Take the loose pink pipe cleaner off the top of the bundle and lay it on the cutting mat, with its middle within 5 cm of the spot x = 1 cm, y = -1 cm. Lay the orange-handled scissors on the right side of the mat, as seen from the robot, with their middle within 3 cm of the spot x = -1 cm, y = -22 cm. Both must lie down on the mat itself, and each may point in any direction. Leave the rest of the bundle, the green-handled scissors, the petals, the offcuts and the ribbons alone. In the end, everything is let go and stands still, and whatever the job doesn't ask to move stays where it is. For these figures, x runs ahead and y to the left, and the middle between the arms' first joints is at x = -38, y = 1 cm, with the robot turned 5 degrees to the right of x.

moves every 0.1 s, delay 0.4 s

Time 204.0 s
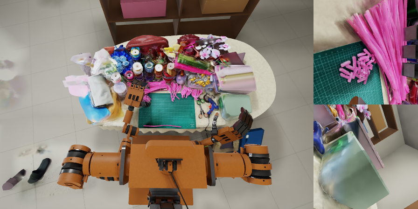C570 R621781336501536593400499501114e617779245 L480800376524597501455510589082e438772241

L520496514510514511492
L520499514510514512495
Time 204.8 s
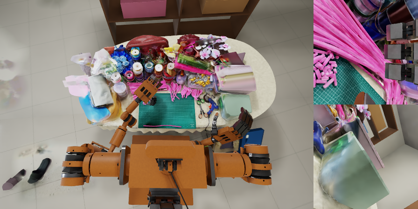C570 R621781336501536593400499501114e617779245 L496796386497597522494478597047e418776267

L511508509506508506500
L506505504503504503500
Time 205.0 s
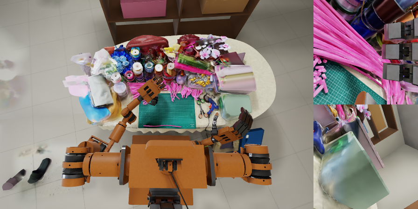C570 R621781336501536593400499501114e617779245 L502797390491595531509469595045e416774277

L502501500
hold
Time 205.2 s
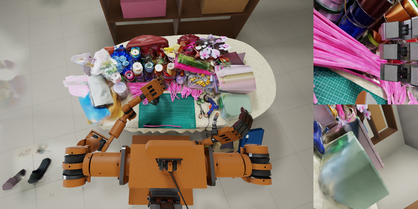C570 R621781336501536593400499501114e617779245 L504799392487592538519465592039e416772284

hold
hold
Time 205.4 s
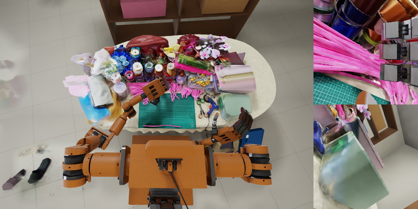C570 R621781336501536593400499501114e617779245 L506801393486590540524464590039e416770286

L498499506502493502500
L497499511504487504500
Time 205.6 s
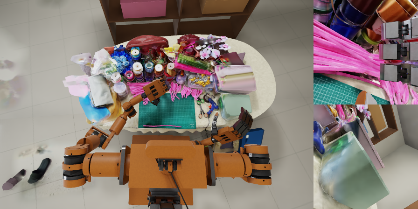C570 R621781336501536593400499501114e617779245 L506801393486590540524463590039e416770287

L496501512504485503500
L496501512504484503500
L496502511504484503500
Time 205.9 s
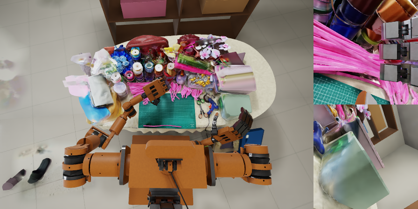C570 R621781336501536593400499501114e617779245 L506800393484590541522463590039e417771286

L497503511504484503500
L498508510503486502500
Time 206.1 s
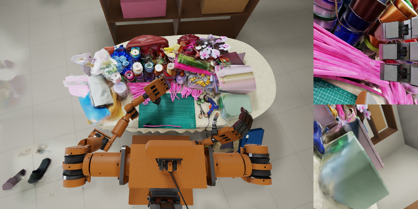C570 R621781336501536593400499501114e617779245 L505800397476587543511459590039e423772281

L499512507501489501500
L500510503500495500500
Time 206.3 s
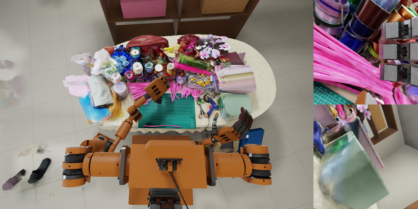C570 R621781336501536593400499501114e617779245 L504800399470585543504456590039e429772277

L501506500
L500502496e491504498
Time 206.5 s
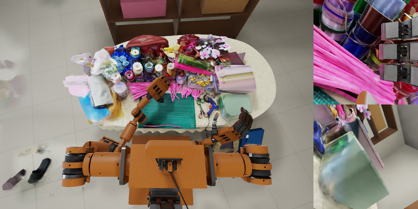C570 R621781336501536593400499501114e617779245 L503800402463583542495453588039e438771274

L500501491e489505494
L499503490
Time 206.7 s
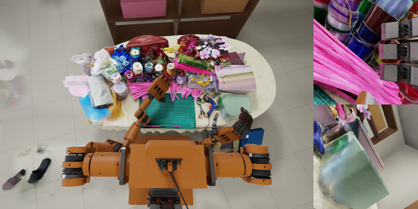C570 R621781336501536593400499501114e617779245 L503803403459582540490452587039e444769272

L499504490
L499503490
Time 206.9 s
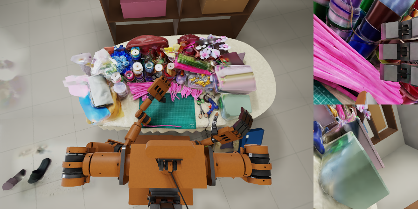C570 R621781336501536593400499501114e617779245 L503804403460582540489452587039e444769272

L500501489
L500501491
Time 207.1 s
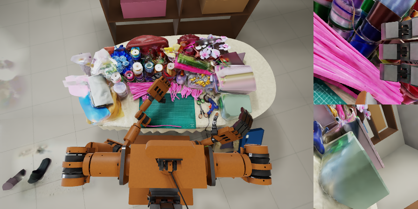C570 R621781336501536593400499501114e617779245 L503804401460582540489452587039e442770271

L499501493e491504495
L499501494e489504497
